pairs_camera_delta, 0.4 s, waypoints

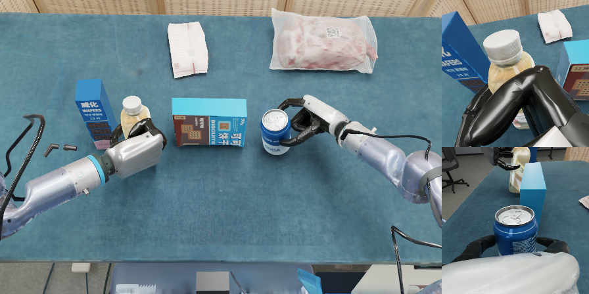R 132 -39 885, -90 31 30, -12 -85 51, 64, tips -6 86 128, -18 137 142, -25 76 98, -38 82 79, -53 78 68. L -173 -38 829, -22 -49 84, 96 2 27, 54, tips 3 86 126, 18 132 141, 25 80 93, 39 85 77, 54 82 65. Camera 854, 2 -46 -89

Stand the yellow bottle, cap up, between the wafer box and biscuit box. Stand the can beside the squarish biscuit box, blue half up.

R: position x=-2 y=-7 z=+9 rotation rx=-1.4 ry=-3.3 rz=+10.0 grip=-46 thumb thumb_x=+0 thumb_y=+0 thumb_z=+0 index index_x=+0 index_y=+0 index_z=+0 middle middle_x=+0 middle_y=+0 middle_z=+0 | L: position x=+0 y=-9 z=+13 rotation rx=+7.2 ry=+3.9 rz=+7.6 grip=-50 thumb thumb_x=+0 thumb_y=-1 thumb_z=+1 index index_x=+0 index_y=+0 index_z=+0
